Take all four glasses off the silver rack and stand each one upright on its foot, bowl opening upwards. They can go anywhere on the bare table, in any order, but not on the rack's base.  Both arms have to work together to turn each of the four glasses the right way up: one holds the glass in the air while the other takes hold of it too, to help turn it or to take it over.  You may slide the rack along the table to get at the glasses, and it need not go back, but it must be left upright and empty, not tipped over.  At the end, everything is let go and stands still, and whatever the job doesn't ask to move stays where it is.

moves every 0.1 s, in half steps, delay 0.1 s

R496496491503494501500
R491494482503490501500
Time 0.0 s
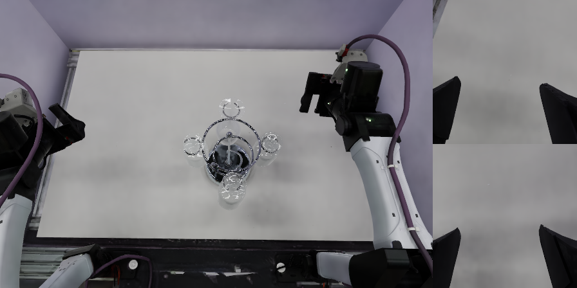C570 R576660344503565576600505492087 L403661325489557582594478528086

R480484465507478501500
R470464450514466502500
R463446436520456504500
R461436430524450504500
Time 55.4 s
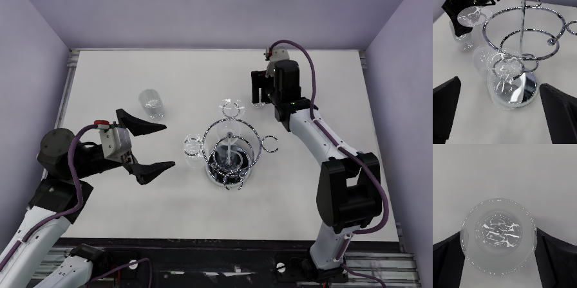C570 R544689372483558580598502520069 L477643305594509531531504405086

R506514490492502497490 L509564496487502511500
R504514491493502499490 L506556495487502509500
R504514491493502499490 L504554496486502507500
R504512491493502499490 L502554495486502507500
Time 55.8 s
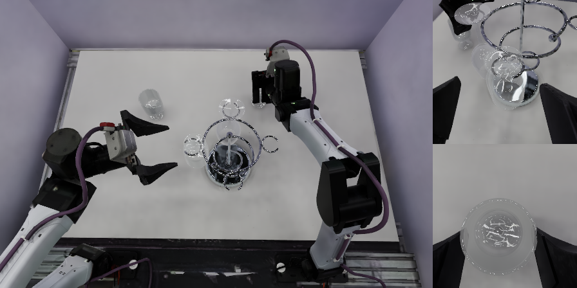C570 R544689373483558580598501520069 L478644305595510531530506405086

R504512491493502499490 L502554495483502506500
R504512491493502499490 L502554495483502506500
R504512491493500499490 L502548495485502505500
R503512492493500499490 L502534495488502504500
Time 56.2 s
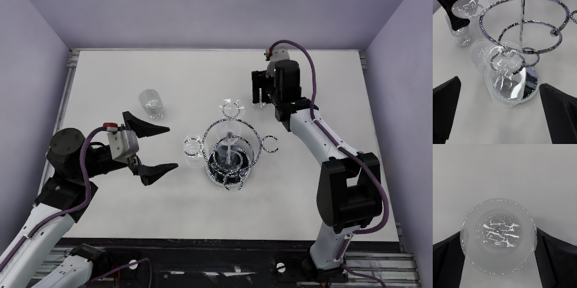C570 R544689373483558580598501520069 L478647305594512531530504405086

R503512492495500498490 L501516493495500503500
R503512492495500498490 L502504495
R503512492495500498490
R503512492
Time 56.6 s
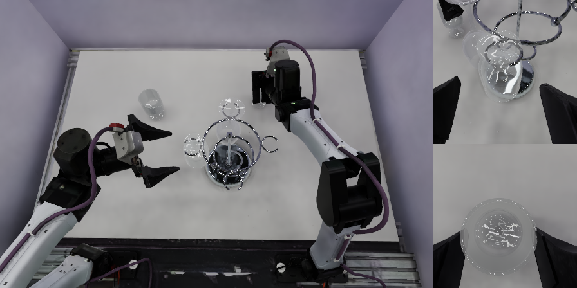C570 R545689373483558580598501520069 L479652304594515529530500404086

R503510492 L498496501
R503510492 L498496501
R503510492 L498496501
R501510493 L498496501
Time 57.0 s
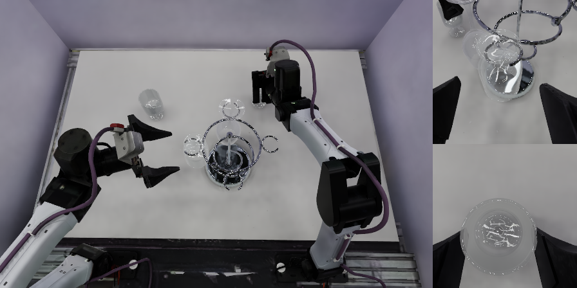C570 R545689372483558580598501520069 L479652304594516530530500405086

R501510493
R501510493
R501510493
R501510493
R501510493496500500518 L504518503500504500500
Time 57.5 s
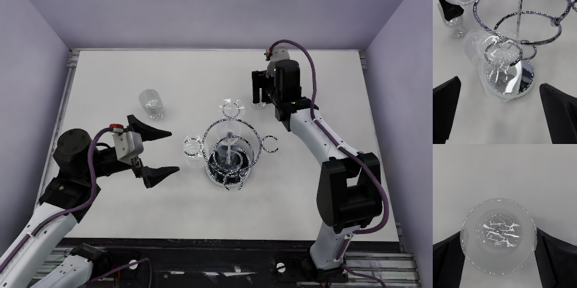C570 R545689372483558579598501520069 L479651304594515530530500405086

R501510493496500500518 L507536505500506500500
R504500480496500500516 L517562512500514500500
R498470483508498503500 L529578517501520502500
R492452488515498504500 L530564514504522500500
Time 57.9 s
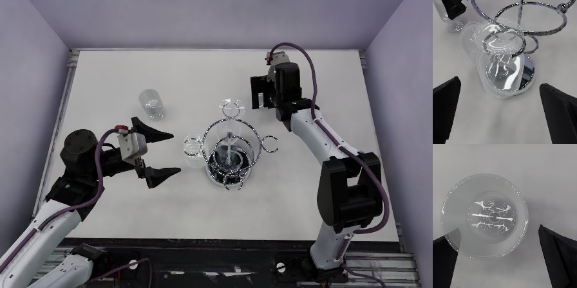C570 R547694368486566573598501518086 L479658305594518528529498404086

R493414481521498505500 L538536510507524496500
R493370481528496506500 L547510504511528495500
R492350479531496509500 L551500504513530494500
R487366493533496508500 L539490503511524495500
